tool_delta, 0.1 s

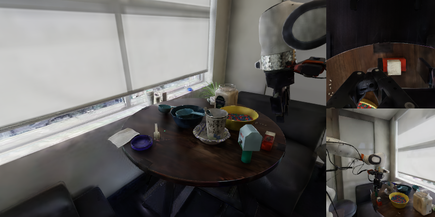R 395 265 495, 20 97 -12, -71 6 -71, 56. Camera 401, -2 39 92, 100 6 0

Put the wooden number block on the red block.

done
